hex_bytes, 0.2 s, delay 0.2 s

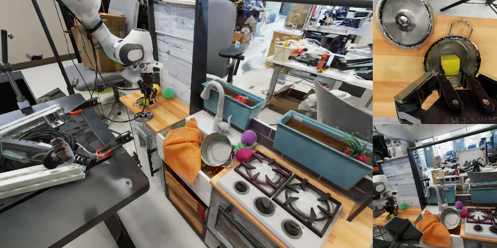R -196 499 866, -1 100 1, -69 -1 73, 30. Camera 633, 0 60 80, 100 -1 0

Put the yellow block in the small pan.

7FF7FA7FD800800800FFB
